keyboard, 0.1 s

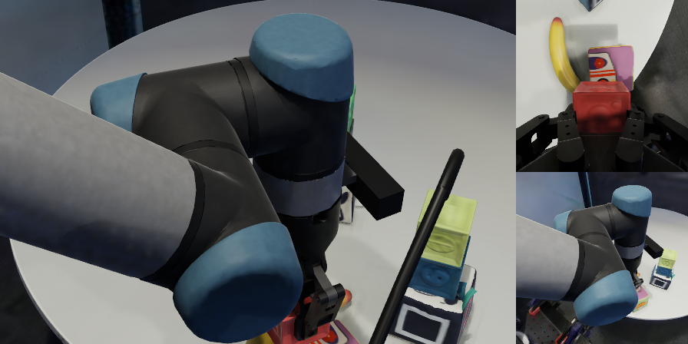R 33 588 482, 0 100 0, 45 0 -89, 45. Camera 750, 0 65 76, 100 0 0

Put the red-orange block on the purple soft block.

> a1 x40
